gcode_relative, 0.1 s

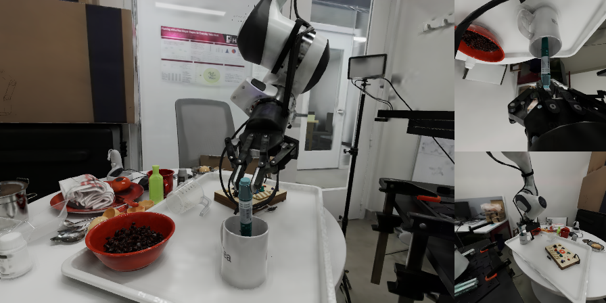R 452 140 188, 1 79 -62, -100 1 0, 21. Camera 338 484 307, 39 -90 -19, -92 -40 3

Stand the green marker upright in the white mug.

G91 G1 X0.0 Y-1.2 Z-4.5 A0.0 B0.0 C0.0 S0.3
